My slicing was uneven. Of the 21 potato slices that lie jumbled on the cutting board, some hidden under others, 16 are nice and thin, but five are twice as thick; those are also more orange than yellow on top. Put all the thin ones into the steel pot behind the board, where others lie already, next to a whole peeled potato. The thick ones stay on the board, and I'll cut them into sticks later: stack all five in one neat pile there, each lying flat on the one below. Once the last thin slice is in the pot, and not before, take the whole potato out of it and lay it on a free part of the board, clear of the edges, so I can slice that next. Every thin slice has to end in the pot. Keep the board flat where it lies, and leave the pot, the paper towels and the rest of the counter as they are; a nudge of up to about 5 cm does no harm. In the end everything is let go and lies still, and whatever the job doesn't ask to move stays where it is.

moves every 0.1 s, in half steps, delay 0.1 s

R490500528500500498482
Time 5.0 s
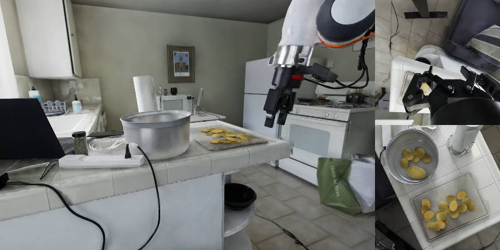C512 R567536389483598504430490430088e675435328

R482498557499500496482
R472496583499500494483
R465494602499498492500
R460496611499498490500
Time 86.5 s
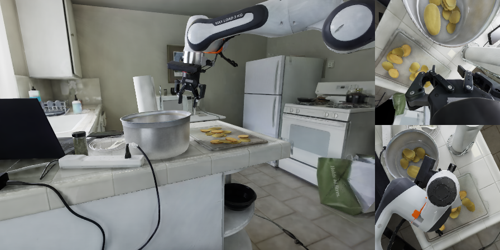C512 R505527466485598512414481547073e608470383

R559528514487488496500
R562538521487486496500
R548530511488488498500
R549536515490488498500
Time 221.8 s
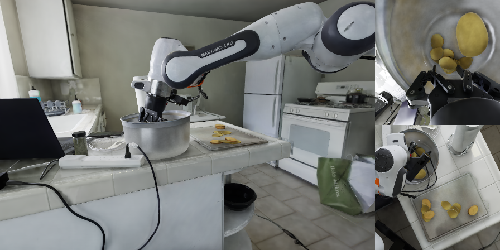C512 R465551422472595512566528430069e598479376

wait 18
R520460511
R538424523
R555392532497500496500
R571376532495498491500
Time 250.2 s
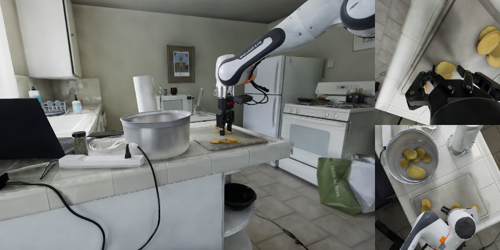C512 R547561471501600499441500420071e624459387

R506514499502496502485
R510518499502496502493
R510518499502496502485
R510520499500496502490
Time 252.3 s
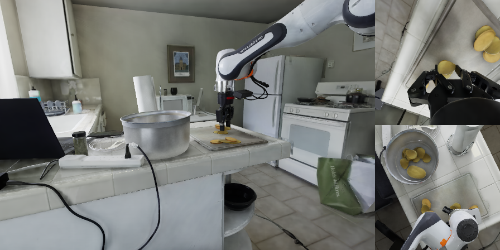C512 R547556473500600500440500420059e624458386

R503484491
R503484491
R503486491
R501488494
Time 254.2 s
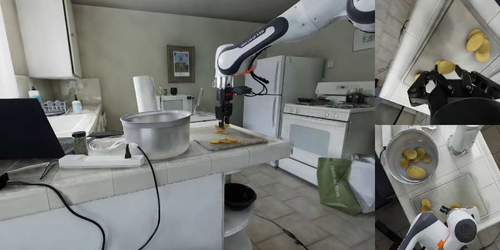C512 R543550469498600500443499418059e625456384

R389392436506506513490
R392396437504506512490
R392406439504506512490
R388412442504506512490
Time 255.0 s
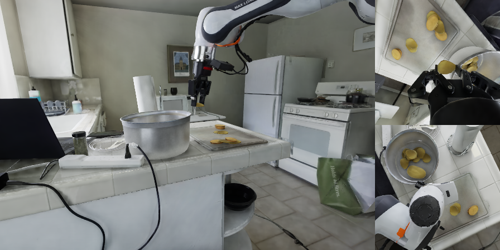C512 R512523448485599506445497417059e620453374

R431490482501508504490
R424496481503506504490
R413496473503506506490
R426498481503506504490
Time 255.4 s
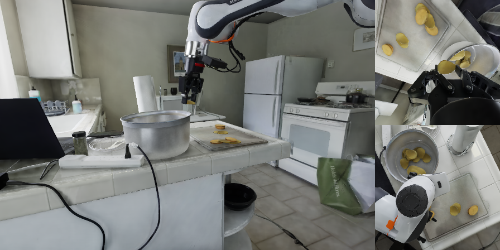C512 R502521442481598506445495417059e617455373

R422504479505508505490
R420510480507508505490
R412516477507508507490
R425514487507508505490
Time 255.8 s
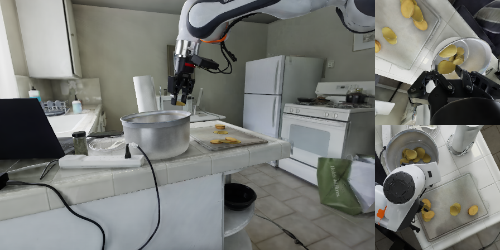C512 R493521435479598506445493417059e612458372

R426528489507508507490
R426538491509508507490
R419550488509506509490
R434540494509506507490
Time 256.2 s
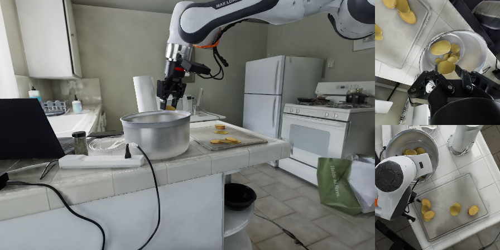C512 R482526429476597507445493417059e607463371

R439550495507506507490
R443558496507508507490
R443568496507508507490
R451558499507508505490
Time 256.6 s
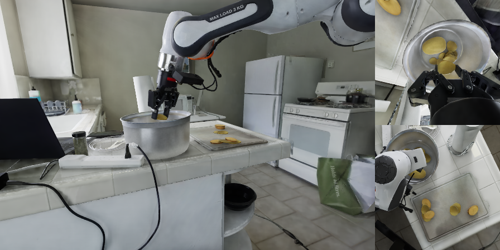C512 R476533425473596508445492417059e604466371

R458556500507506503490
R462548504506506501490
R464542505504506501490
R465534509505508503490
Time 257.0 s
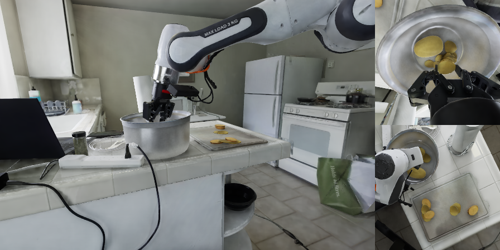C512 R472543422473596509445492417059e601470371

R467530511507508503490
R469526511507508503490
R471522510507506503490
R473518512507506503490
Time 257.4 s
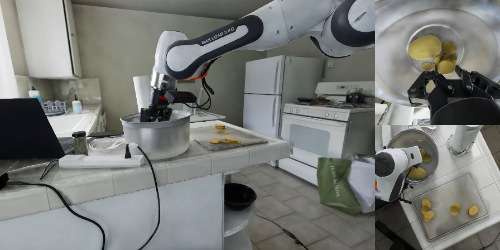C512 R470547421473596509445492417059e599473371

R476514514507506503490
R476514516506508501490
R476516514506508501490
R476514514506506501490
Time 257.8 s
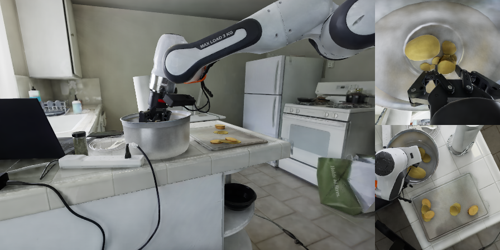C512 R469549421472596509445492417059e598474371

R480512515506506501514
R482508517506506501512
R485504518506506501512
R485502518506508501500
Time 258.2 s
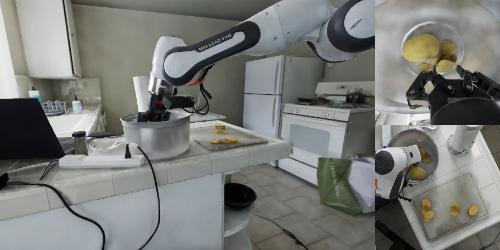C512 R468550420472596509445492417070e597476371

R484502516506508501500
R486504512504506501500
R489504508
R492502503
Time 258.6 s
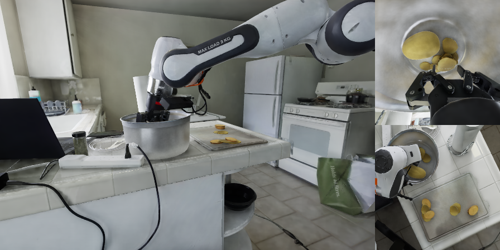C512 R467551422472595512443494418071e596477371

hold
R500496498
R504496497
R505496495
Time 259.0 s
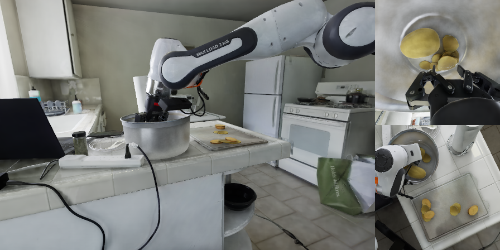C512 R465551423472595513443494418071e595479371

R506498497
R506498497
R506498499
R506498499
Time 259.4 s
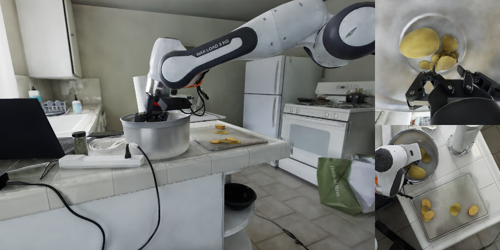C512 R465551423472595512443494418071e595479371

R506498499
R504498499
R504498499
R504498499
R504498499
hold
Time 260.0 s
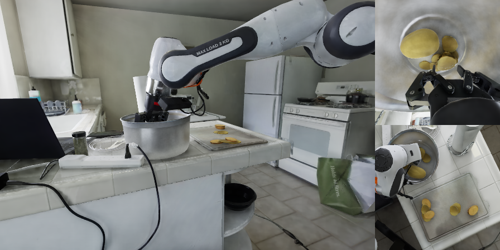C512 R465550423472595512443494418071e596479371

hold
R504502499
R504502499
R502502500
R502502500
R524462515
R545422530
R565388543495506497500
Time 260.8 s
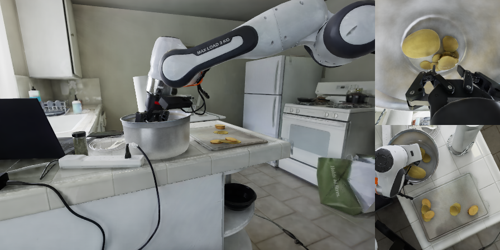C512 R467547424472595513442494419071e598476372

R578368547493510493500
R584372548489512492500
R582384548487514494500
R574418546487514496500
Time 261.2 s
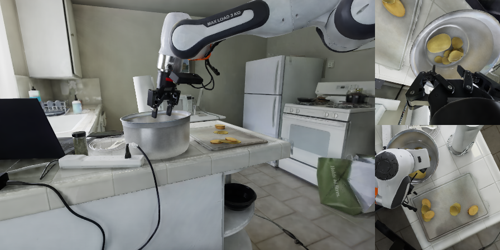C512 R480529432478597513437496423071e603468373

R563444545488514498500
R557464544488514498500
R535482529490510499500
R537494531490510499500
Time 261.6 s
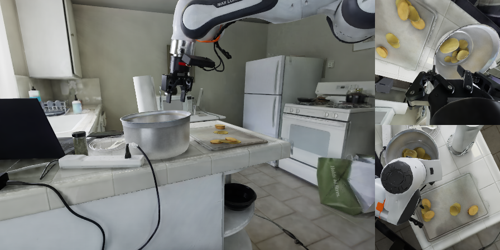C512 R492519441482598511431496428071e609463375

R543500534490510499500
R557504542490512499500
R545502534490510499500
R549510533490510499500
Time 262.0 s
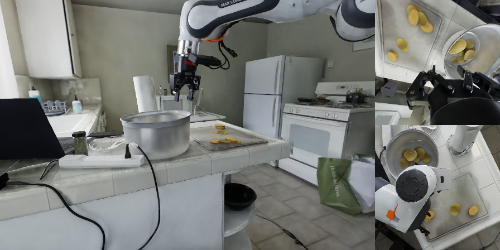C512 R501519448486599509426496433071e612462377

R551518533490510499500
R558526536490510499500
R545522528492508499500
R545528528492508499500
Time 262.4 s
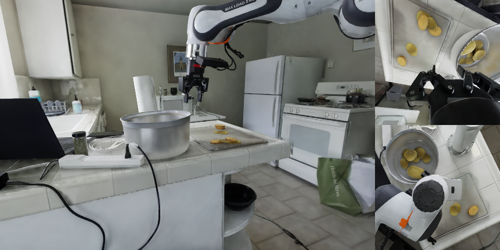C512 R509522454489599508422497437071e614460378

R543536530492510501500
R550544535492510499500
R535536529492508503500
R533540531492510503500
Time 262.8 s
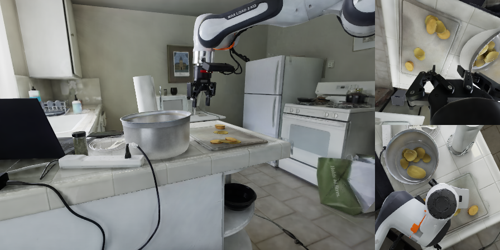C512 R520529460495600505419499442071e617459380

R533544533494510503500
R538552539494512503500
R525542531495510505500
R525544533495510505500
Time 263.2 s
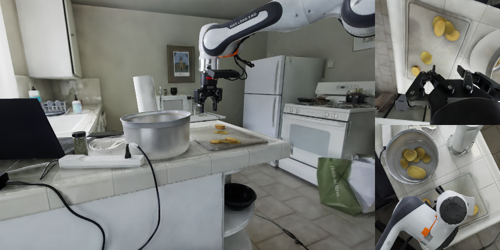C512 R527535464498600503416500446071e618459382

R526548537497512505500
R531554542496514503500
R520548538497512505500
R514546536497512505500
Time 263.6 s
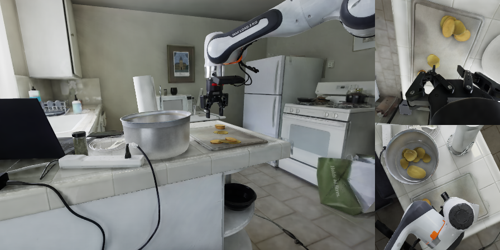C512 R536542469501600502413502450071e620460384

R507542533497510505500
R505538532499510504500
R498534531499508506500
R496530529499508508500
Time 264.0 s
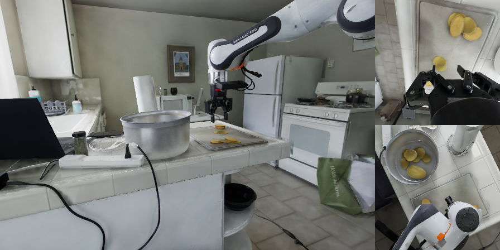C512 R540547472503600500412503453071e620461386

R494524525499506508500
R491522524499506508500
R489520522499506508500
R485518520499504508500
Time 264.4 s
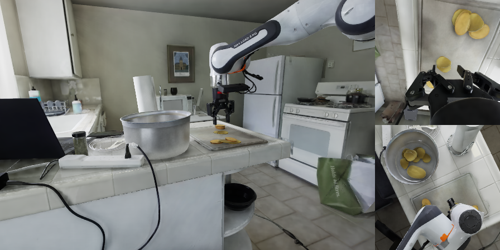C512 R543550474504600500411503455071e620462387

R485518520501504508500
R487518520501502508500
R485516520501502508500
R485514518499502508500
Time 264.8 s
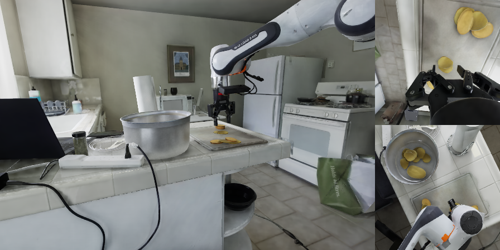C512 R544551475504600500411504456071e620462387

R482510517499502508500
R480510517501502510500
R478508515501502510500
R478508513501502510500
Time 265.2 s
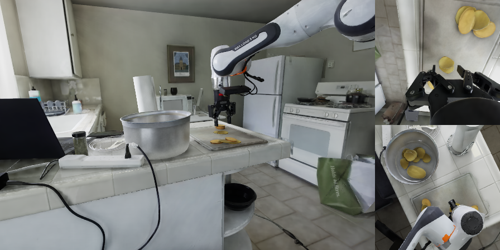C512 R544552476503600500410503456071e620462387

R484508513499500506500
R489506510
R491502507
R491498505
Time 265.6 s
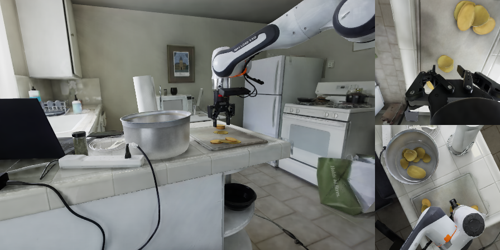C512 R543553476501600499410500457071e620463388

R490494503
R494496503
hold
hold
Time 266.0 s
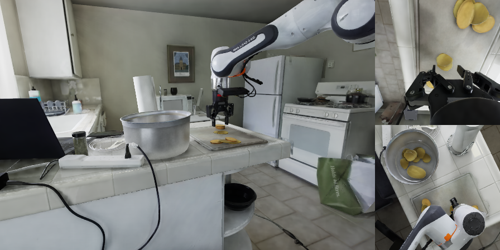C512 R541553477500600500410500456071e619463388

R504500497
R504500497
R503498495
R503498495
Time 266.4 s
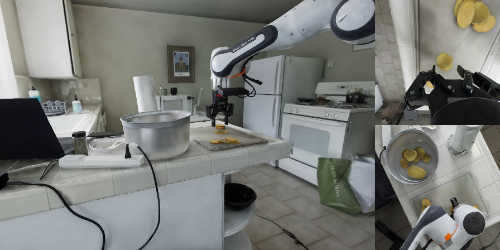C512 R541553477500600500410500456071e619464388

hold
hold
hold
R507506491507494505500
R511516482513486508500
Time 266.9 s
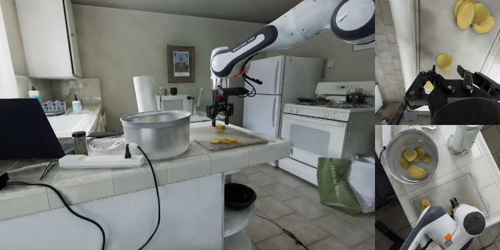C512 R541553477500600500410500456071e620463388

R517520475518484510500
R525520466517484508500
R525518466513488504500
R524518474508492501500
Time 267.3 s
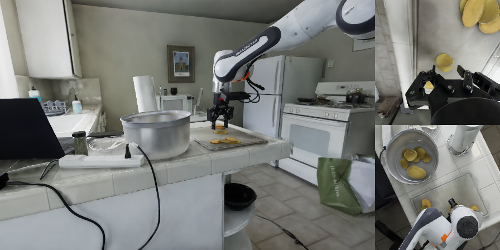C512 R541557477495600505413498450071e621461386

R520518483506496499500
R513520490506496499500
R509518495506496499500
R508518497506498499500
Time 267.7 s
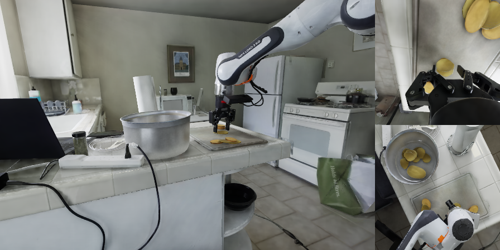C512 R542559475495600506414498449071e622459385

R508516497506498499500
R506516499506498499500
R506516499506498499500
R506514499506498499500
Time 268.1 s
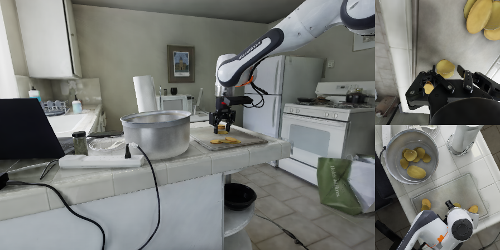C512 R543561474495600506414498449071e622459385

R506512499508498499500
R506510499508498499500
R508508497506498499491
R510510497506498499491
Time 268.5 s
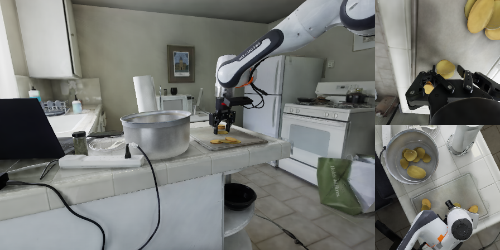C512 R543561475495600506414498449070e622459385

R509510495506498499485
R511514490504498499494
R511514490504498499486
R510516488504498497490
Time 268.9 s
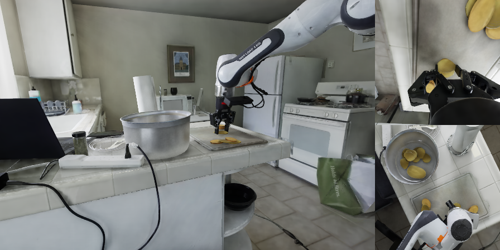C512 R543561475494600507414499448057e622459385

R510516488504498497490
R510516488502498498490
R510516488
R510516488
R510516488
R510516488
R510516488
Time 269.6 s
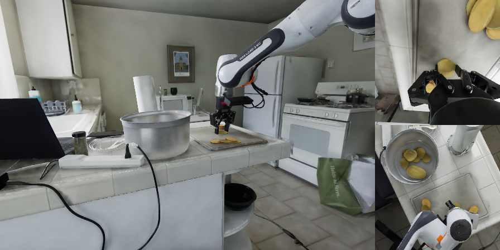C512 R542561475494600508414499448057e622458384

R509508491
R509498491
R508480489
R508464489
R508454489
R510446488
R508450489
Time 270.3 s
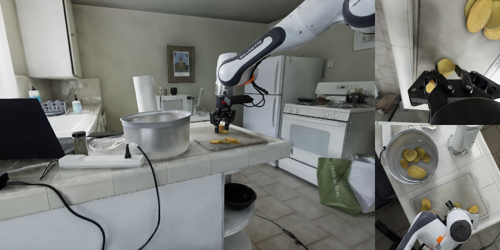C512 R543558475494599508415499448057e623457384

R509458491
R507472491
R507482493
R507486493
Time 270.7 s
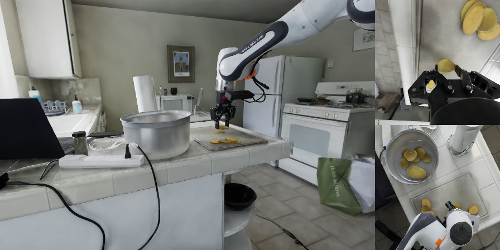C512 R543554474494599508415499448057e624456383

R507486493
R507486493
R505488495
R503490495
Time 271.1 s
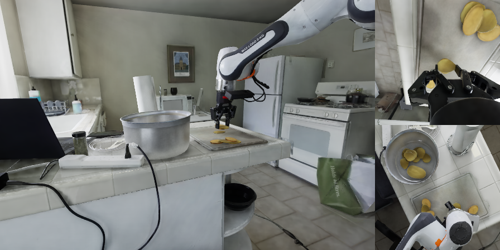C512 R543554474495600508415500447057e624456382

R504494497
hold
hold
hold
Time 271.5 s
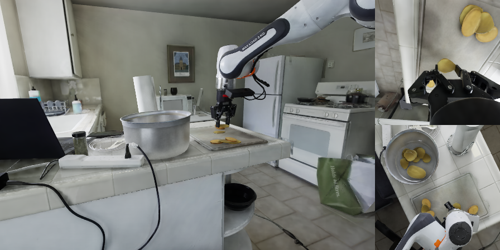C512 R544552473495600508415500447057e624455382

hold
hold
hold
hold
hold
